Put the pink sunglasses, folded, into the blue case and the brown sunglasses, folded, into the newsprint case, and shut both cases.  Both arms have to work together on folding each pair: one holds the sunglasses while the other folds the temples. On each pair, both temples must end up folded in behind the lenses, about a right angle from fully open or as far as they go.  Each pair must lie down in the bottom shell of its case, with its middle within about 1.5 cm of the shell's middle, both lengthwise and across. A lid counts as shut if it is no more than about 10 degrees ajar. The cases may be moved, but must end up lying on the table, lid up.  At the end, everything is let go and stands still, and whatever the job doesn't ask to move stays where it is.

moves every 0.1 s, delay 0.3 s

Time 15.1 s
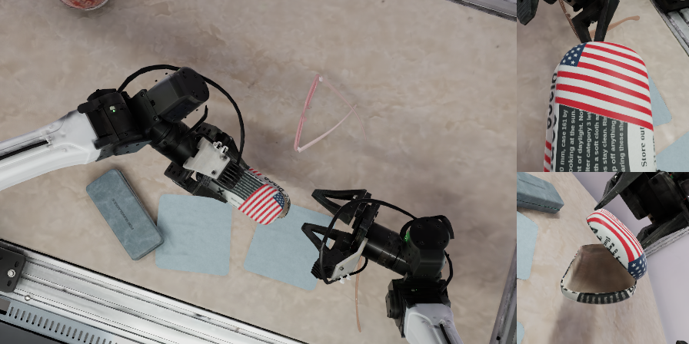C582 R522747265412516545517423561076 L494744275567558454444498417056

R520505495488510494488 L492509519483482508490
R529510493483515491492 L489511529475474511490
R536516491476519488487 L487512536469467512490
R539521491473520487491 L487512538465464512490
R542524490468519485486 L489511537463464511490
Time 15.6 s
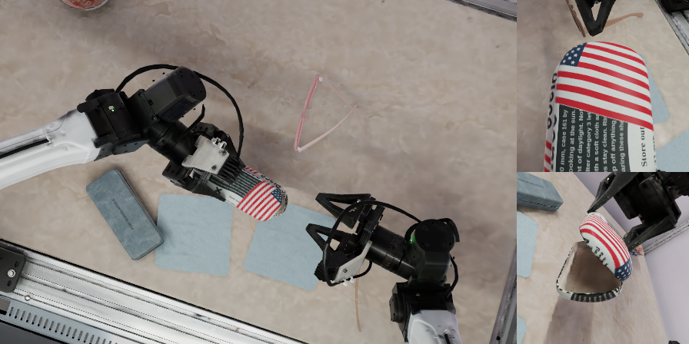C582 R525745264414519547518424563066 L492747277568558455451490413056

R545526489466519483490 L491509537462464510490
R548526484462517482483 L492509538462464508490
R550527478459515481488 L491511538461464508490
R555528472454512481488 L492517534464468506490
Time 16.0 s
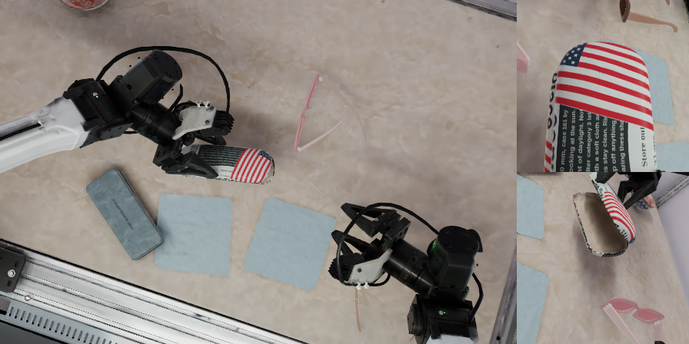C582 R536747262426537556523436573050 L487753288574555461485458411056

R558531468449509481494 L494520531468472505490
R560533461444504483500 L499526521477481503490
R560530455441500486500 L502534514484488502490
R549524455449496490500 L503538507490494502490
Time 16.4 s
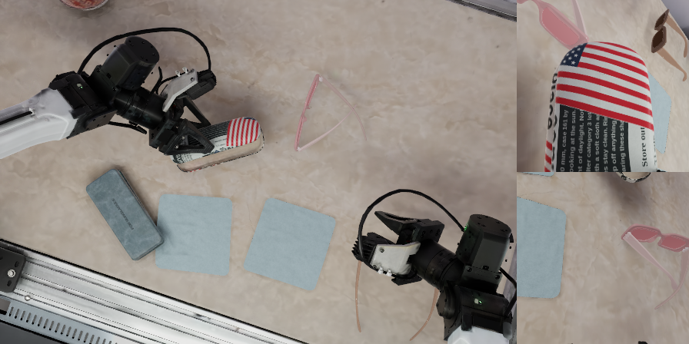C582 R551749260443565550528459587033 L483757298581550470516431429056

R538517457457494493500 L502537505493496502490
R519509463470494496500 L502528505496497501490
R509502472481495498500 L502521505497497501490
R503500481488496498500 L502516505498498501490
